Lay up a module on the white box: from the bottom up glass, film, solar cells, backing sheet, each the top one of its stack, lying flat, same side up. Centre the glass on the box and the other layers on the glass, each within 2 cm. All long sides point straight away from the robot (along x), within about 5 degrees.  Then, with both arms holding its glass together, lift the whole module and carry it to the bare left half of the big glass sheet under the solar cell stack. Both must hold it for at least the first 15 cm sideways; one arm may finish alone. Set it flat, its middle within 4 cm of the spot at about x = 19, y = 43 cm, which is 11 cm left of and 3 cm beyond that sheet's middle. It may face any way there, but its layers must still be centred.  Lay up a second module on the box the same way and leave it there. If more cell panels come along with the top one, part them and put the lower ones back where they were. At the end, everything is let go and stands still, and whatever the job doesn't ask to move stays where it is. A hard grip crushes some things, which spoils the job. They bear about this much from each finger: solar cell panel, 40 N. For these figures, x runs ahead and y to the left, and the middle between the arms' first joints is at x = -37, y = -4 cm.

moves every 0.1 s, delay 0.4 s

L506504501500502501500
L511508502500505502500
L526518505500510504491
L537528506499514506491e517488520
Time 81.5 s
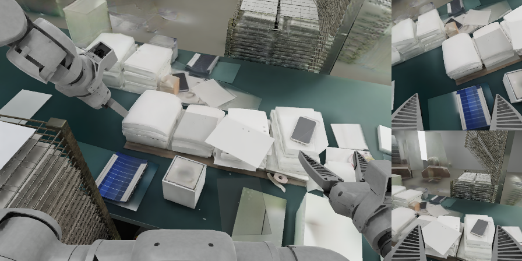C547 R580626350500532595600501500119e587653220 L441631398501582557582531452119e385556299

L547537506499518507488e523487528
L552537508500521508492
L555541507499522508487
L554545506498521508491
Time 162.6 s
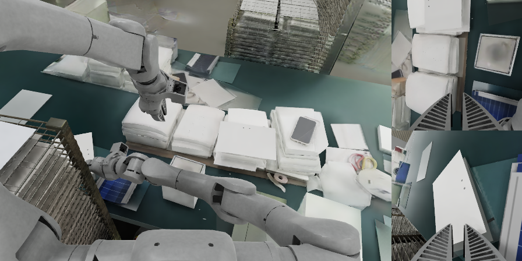C547 R393729409428557539562578501019e525663327 L477656409507593536484537408015e437533314

R500503497
R502501496
R505502496
R506502496
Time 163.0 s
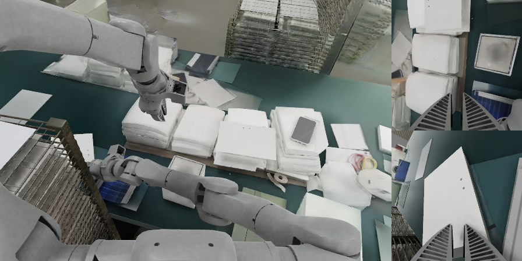C547 R391733410427556539562579501019e517659325 L477656409507593536484537408015e437533314

R507502495
R506502495e516507506
R506502497e513504505
R505499501
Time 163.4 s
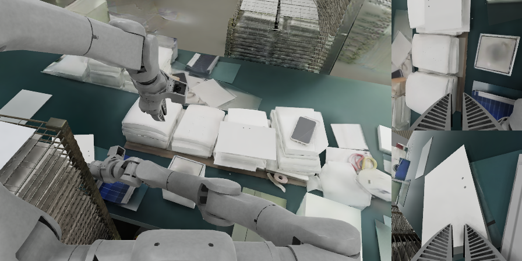C547 R392733408427556539562578502019e520661326 L477656409507593536484537408015e437533314

R503494500
R501488500
R506479500
R513473500
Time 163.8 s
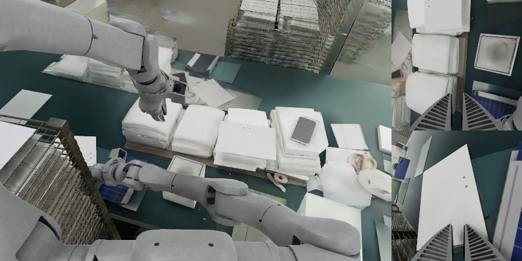C547 R394733406427557539562578503019e526664327 L477656409507593536484537408015e437533314

R520468500
R525466500
R520473501
R514482502
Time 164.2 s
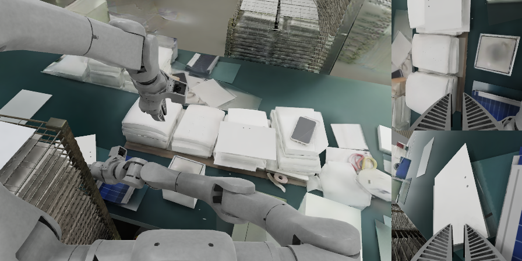C547 R396726404428557539563578503019e532665330 L477656409507593536484537408015e437533314

R507490502
R503495502
R501498502
R500498502
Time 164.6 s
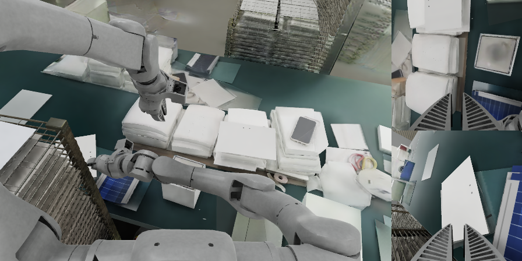C547 R403716403428557539563578503019e542666333 L477656409507593536484537408015e437533314

R500498502
R500498502
R500499502
hold
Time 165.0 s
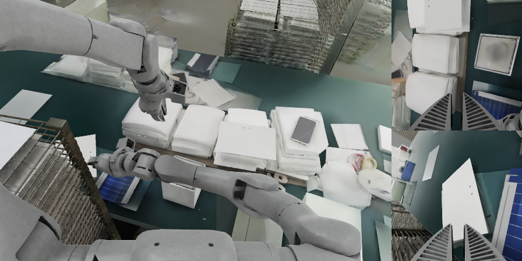C547 R404715404428557539563578503019e544666333 L477656409507593536484537408015e437533314

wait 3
R506498496502497499500 L502507501
R512497491505495499500 L504513503
R529496482510491497500 L509529506498501501500
R543496475515488495500 L513541510497501501500
R557493474517486493500 L517554512496501500500
R563490474517485492500 L519561513496502500500
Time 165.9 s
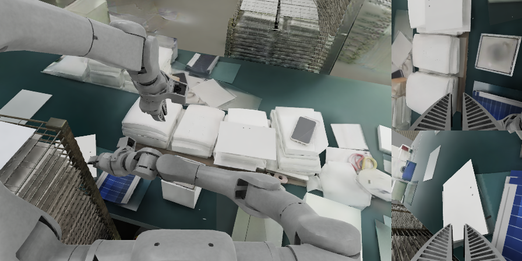C547 R406714403426556538562578507019e550666334 L478659410507593537484537409015e439535317

R567488479517485491500 L520565512495502501500
R568487481517485490500 L520565513495502501500
R570486486515486489494 L521565513496503501500
R571487489514487488494 L520565513496503501500
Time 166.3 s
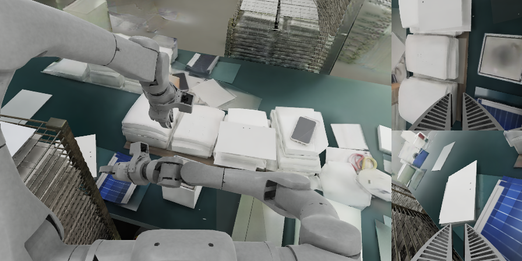C547 R425710391423553535564569535019e572663334 L484677417507594533482534408015e445544330

R572488494513487488495 L517559511496502501500
R573489497511487488500 L515554508496502501500
R574491503511488487500 L511539505497502501500
R575492506510488486500e531469477 L507526501
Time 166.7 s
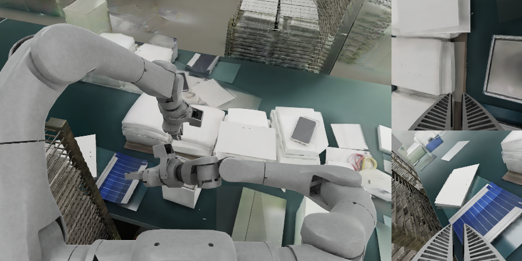C547 R452704383423557531561550561012e597651331 L492701424507595529479530407015e454561344

R575498509508487486500e523474479 L503512500
R575507508507487485500 L500505498
R575510514506487485500 L499501499
R573513516505487486500
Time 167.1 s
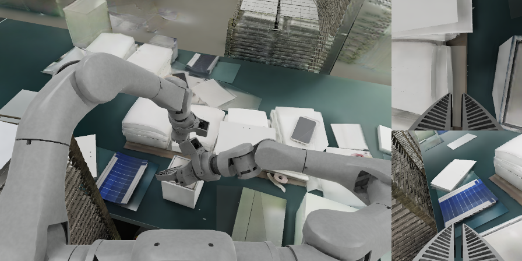C547 R479699382428565525554531578011e612637324 L496717427507596526477527406015e460575351

R570520519505487486500 L499501499
R567526517504486487500 L499501499
R562531517503486488495
R559535518503485488495
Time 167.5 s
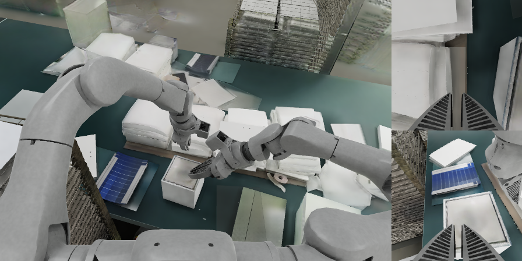C547 R508702385437576516540515590011e618629318 L497718427507596525477526406015e461577351

R550536517503486490495
R542535515503487491500e492514508
R529527509501491493500e493513506
R517522502499494496500
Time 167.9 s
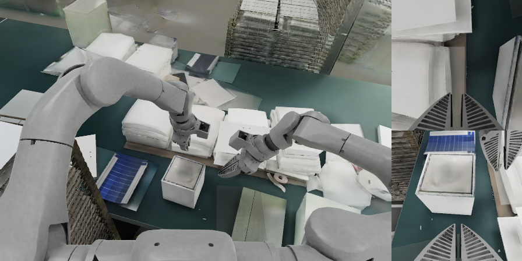C547 R531713391448585508524506597003e619628317 L496718427507597525477526406015e461577351

R509512502500497498500
R505506500
R503504498
R503504499
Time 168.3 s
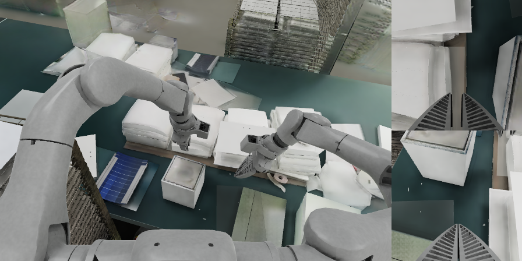C547 R547724396456590503508501600000e617632320 L496718427507597525477526406015e461577351

R503504499
R504504499
R503503499
R502502500
hold
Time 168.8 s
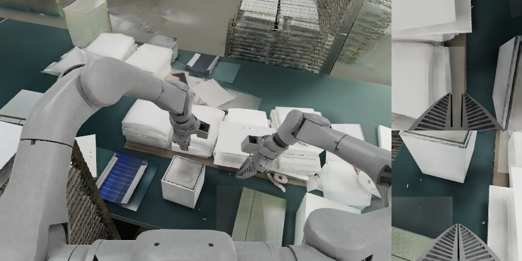C547 R547725396456590502508501600000e616633320 L496718427507597525477526406015e461577351

hold
hold
R500507500
R500514499
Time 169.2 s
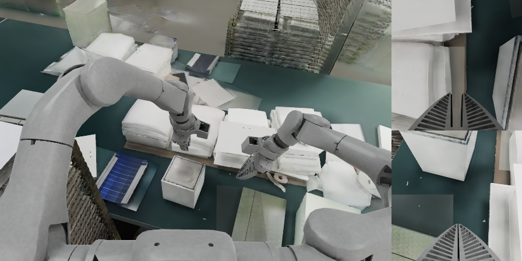C547 R548726396457590502507501600000e616633320 L496718427507597525477526406015e461577351

R500520497
R500523498
R500517498
R499509499
R500504500
hold
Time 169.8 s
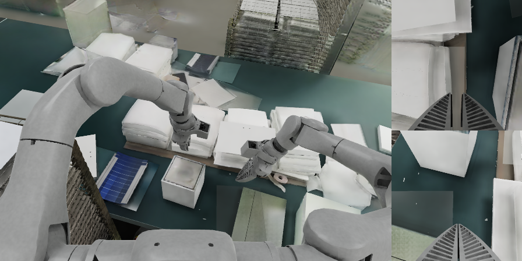C547 R548732396457590503508501600000e616635320 L496718427507597525477526406015e461577351

hold
hold
R500500500500499500540
R500500500500499500540
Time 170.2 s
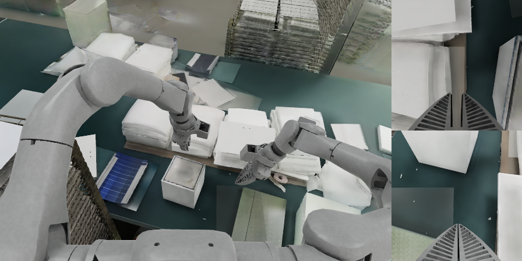C547 R548736395457590502507501600000e615636320 L496718427507597525477526406015e461577351

R499500499500500500540
R500500500500500500540
R500500500500500500531
R500500499500500500514
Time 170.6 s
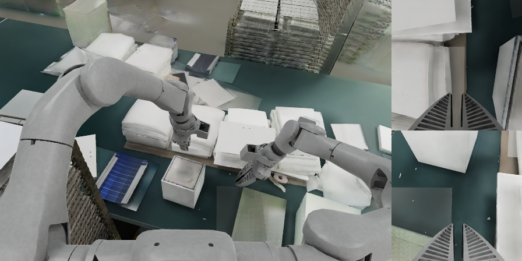C547 R548736396457590503507500600034e615636320 L496718427507597525477526406015e461577351

hold
hold
hold
hold
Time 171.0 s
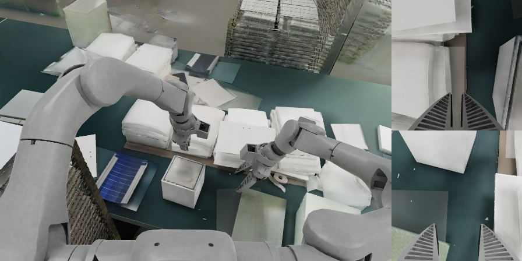C547 R548736397457590504507499600073e615636320 L496718427507597525477526406015e461577351

R500498499
R500497499
R500492500500500500492
R500488501500500500492
R503487501500500500472
R506489500500501500477
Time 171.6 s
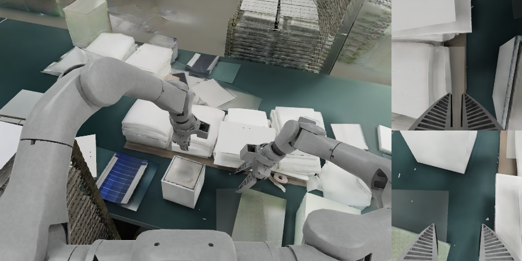C547 R548735396457590503507500600073e615636320 L496718427507597525477526406015e461577351

R509492498500501500469
R511494496500500501479
R510495496500500501473
R510496496500500500483
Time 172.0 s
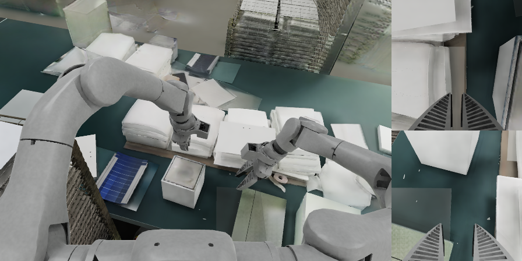C547 R549733395457590502507501600045e616635319 L496718427507597525477526406015e461577351

R505497497
R501498500
R500498501
R500498501
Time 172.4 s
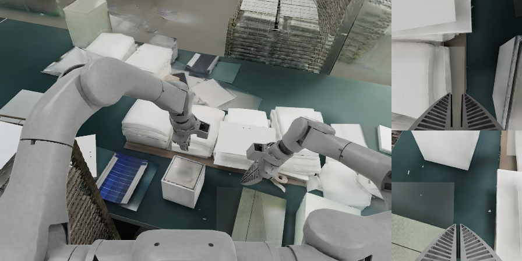C547 R554731393457590502507501600000e618633316 L496718427507597525477526406015e461577351

R500499501
R499499502
R499499502
hold
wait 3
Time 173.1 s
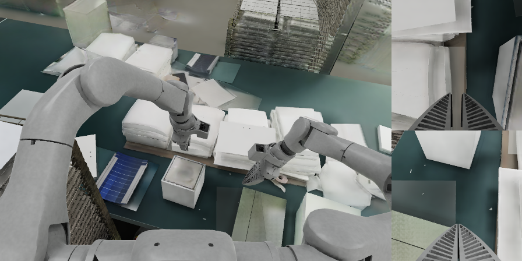C547 R554731393457590502507501600000e618633316 L496718427507597525477526406015e461577351

hold
R501505501
R501511502
R500513500
R500512498
R500508498
R500505498
R500503498
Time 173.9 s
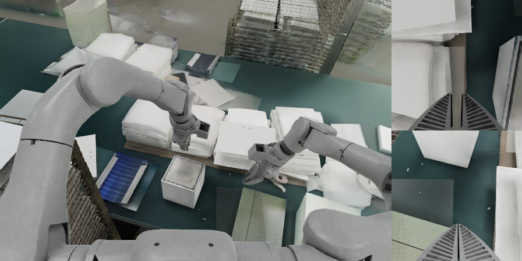C547 R554733394457590502507500600000e618634316 L496718427507597525477526406015e461577351

R500502498
R500502498
R500502499
R500502499
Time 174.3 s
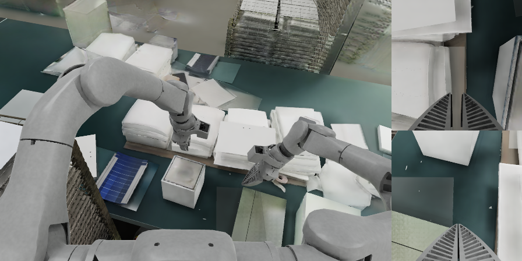C547 R554735394457590502507501600000e617635316 L496718427507597525477526406015e461577351

R500502500
hold
hold
R500501500500501500540
R500501500500501500540
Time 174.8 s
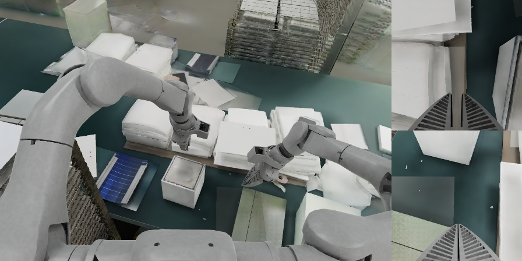C547 R554735393457590502507501600000e617635316 L496718427507597525477526406015e461577351

R500501498500500500540
R499502494499499500540
R499502495499500500533
R500500500500500500516
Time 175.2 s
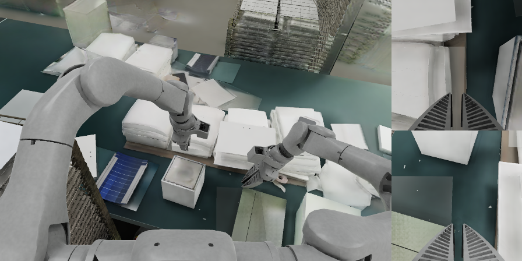C547 R554735395457590504508499600032e617635316 L496718427507597525477526406015e461577351

R500500500500500500505
hold
hold
hold
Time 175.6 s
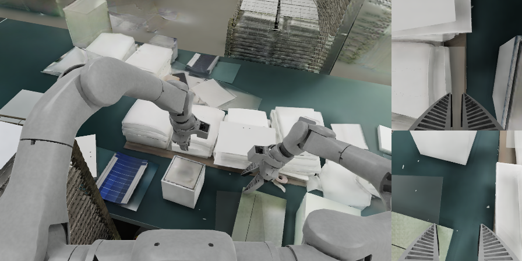C547 R554735395457590504507499600071e617635316 L496718427507597525477526406015e461577351

R500492501
R500485501
R495478498500505502500
R490474494499510505500
R482478483497518510496
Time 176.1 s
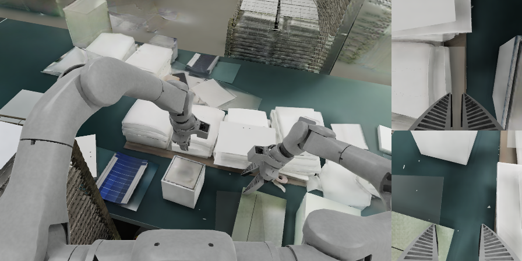C547 R554735394457590503507500600073e618634316 L496718427507597525477526406015e461577351

R477483475496524513500
R478489463492526514493
R490494474496517508500
R489490475493516508500
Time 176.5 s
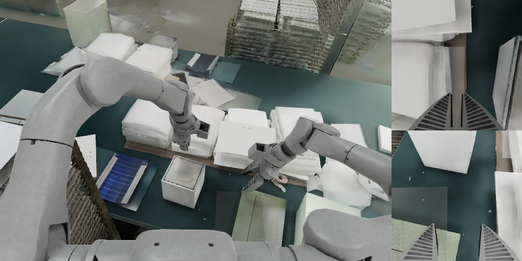C547 R549726391451587508520503598073e621631310 L496718427507597525477526406015e461577351

R489492481500515508500e501523454
R491505456501520511496e496541412
R486507431499529517500e483565369
R484500409495539525493e466571326
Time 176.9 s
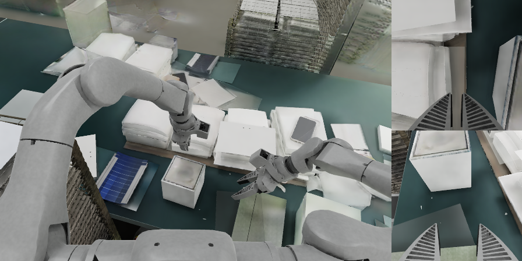C547 R541719383442580514545517588065e625629299 L496718427507597525477526406015e461577351

R492493392492551531495e447564284
R514490381489562536493e425542244
R542490374485572538495e401510214
R572493372480580539493e376475200
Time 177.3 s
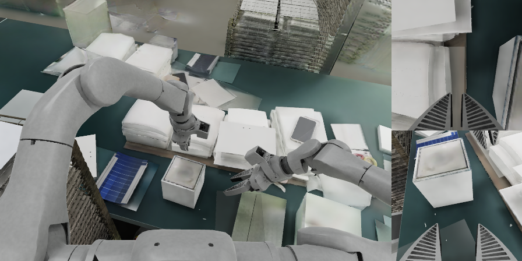C547 R530719379436575517545519587059e623638294 L496718427507597525477526406015e461577351

R601501372476586538495e353438202
R628517375470588536493e342407224
R642531374466587536495e337384261
R647544379464582537492e347383312
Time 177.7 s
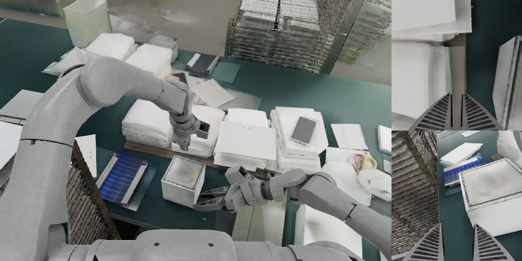C547 R505714362419555518543535584050e615653277 L496718427507597525477526406015e461577351

R638552385465574538494e367395370
R621559406468561537492e405434431
R586553439477542533495e449484482
R547540487488522527494
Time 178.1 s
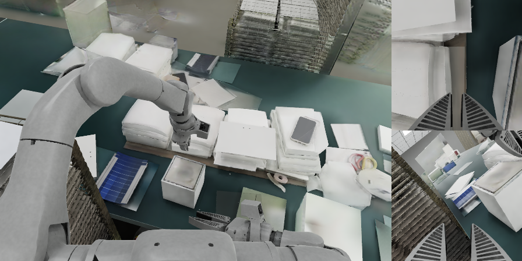C547 R507708344416527546551565555040e592658232 L496718427507597525477526406015e461577351

R532533514493513524500
R523523518496508517500
R515514516498505511500
R509505510500503506500
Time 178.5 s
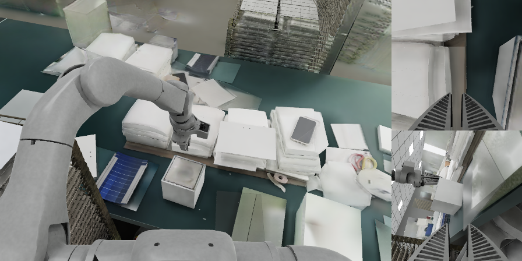C547 R544727317449519584528596495029e562642206 L496718427507597525477526406015e461577351

R504500506
R503499504
R503498503
R503498503
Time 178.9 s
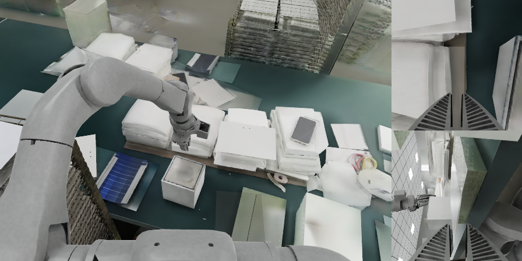C547 R551736321455514588506599487026e564654213 L496718427507597525477526406015e461577351

R503498503
R502499502
R501499502
hold
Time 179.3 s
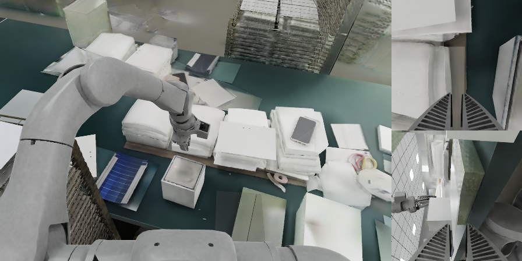C547 R552736322455513588505599488026e564655213 L496718427507597525477526406015e461577351

hold
hold
R498501505502500501500 L499505499
R495501509503500502500 L499511498
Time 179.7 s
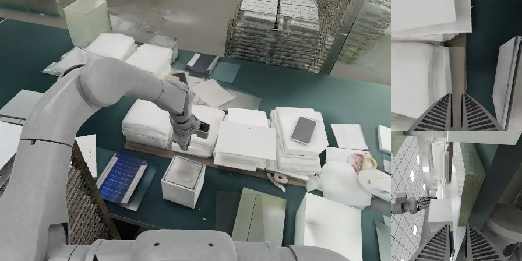C547 R552735323455513589504599488026e564655214 L496718427507597525477526406015e461577351

R492503514505499502500 L499515499
R489504518507499502500 L499516499
R490505516506499502500 L499514500
R492503513505499501500 L500512501
R494503506502499500474 L500509501
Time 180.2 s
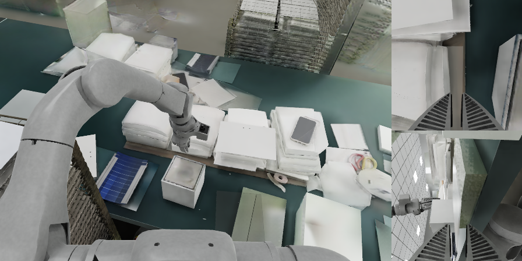C547 R551735325456509589501600491026e564658216 L496720427507597525477526406015e461578352

R496503502501499499474e505501501 L500507501
R497503498500499499494e506498499 L500504501
R500502499
R500494499 L500500502500501500492
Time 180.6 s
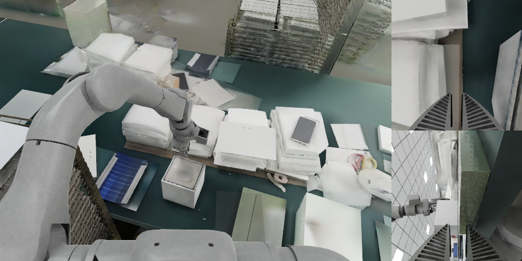C547 R548736331455500589498600499007e564664222 L496726426507597525477526406015e461582353

R500487499 L500500502500501500492
R500481498
R500479498
R501487499 L500493500
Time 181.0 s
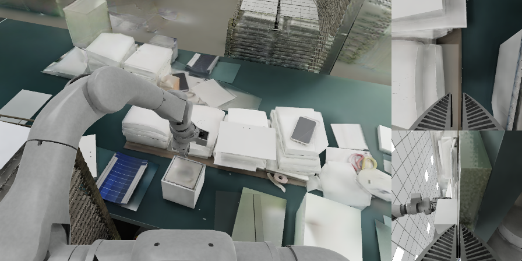C547 R547736331454501589499600498002e565664221 L496727426507597525477526406010e461583353

R501495499 L500486500
R501498500 L500481501
R501498500 L501480502
R501498500e506497499 L500487501
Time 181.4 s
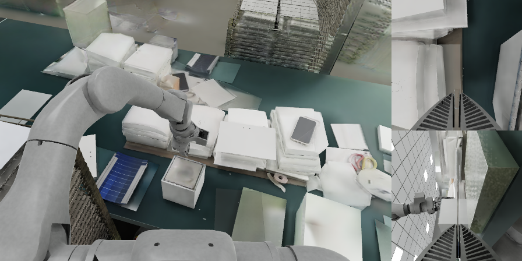C547 R547730331454501589499600498002e565660218 L496727426507597524476525406008e461582353

R501498500e506498499 L500493501
L501497500
L501498500
L501498500
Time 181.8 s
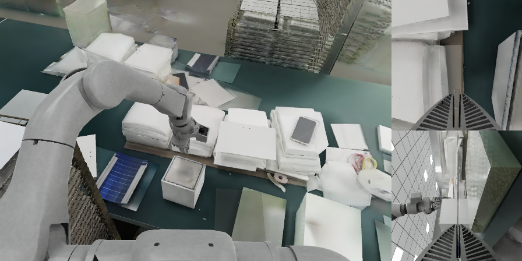C547 R548729331455501589498600498002e565659217 L496721427507597525476526406008e461579352

L501498500
hold
hold
hold
hold
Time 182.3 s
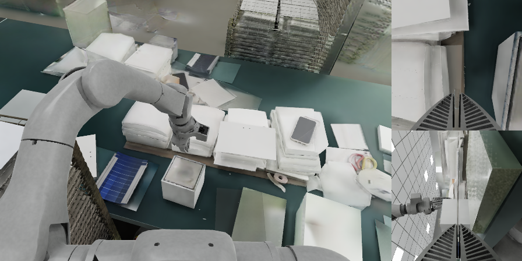C547 R548729331454501589499600498002e566659217 L496721427507597525476526406008e461578352

R496494501500503500498 L497493501
R492488502500506500498 L495487501499499500500
R485471505500508500498 L491477502498500501500
R482458508500509500498 L488470503497500501500
R480449511500505501498 L487465507498501500500
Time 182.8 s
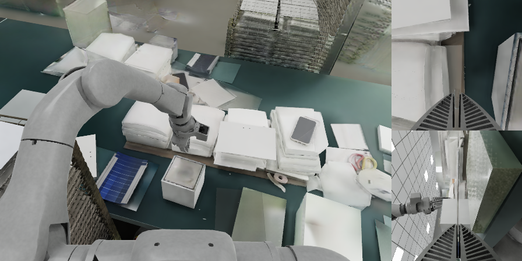C547 R547728331456501590499600499002e564657215 L496719427507597525476526406008e460577352

R479448515e494465481 L485464508498501501500
R471454522500496500498e503479489 L484464507
R465463527500493499498 L484465508499500501500
R458477533500492500498 L487473505498500501500
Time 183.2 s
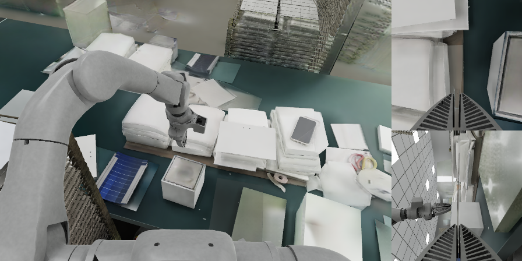C547 R540714335465501593499600499002e557648209 L492709426506598520477521405008e458571350

R453488537500491501498 L491481506
R452499539501492500498 L494491504
R453506539502492500498 L497497503
R456515536502493499498e501542531 L498500501
